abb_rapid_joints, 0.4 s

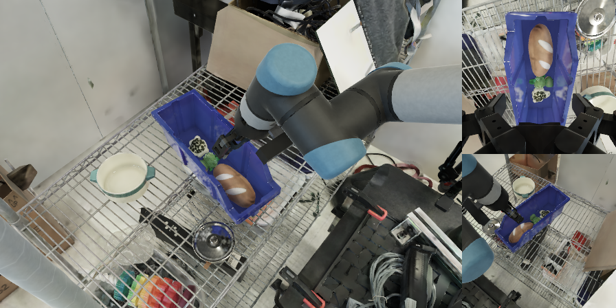R joints -188 -80 120 -150 -90 180, 569 56 222, 34 -5 -94, 14 99 -1, 85. Camera 262 404 825, 40 -42 -81, -72 -69 0
MoveAbsJ [-187.8,-79.5,119.6,-150.2,-90.4,180.3], vmax, fine, tool0;
g_MoveTo 84.8;

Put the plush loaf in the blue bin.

Stop;
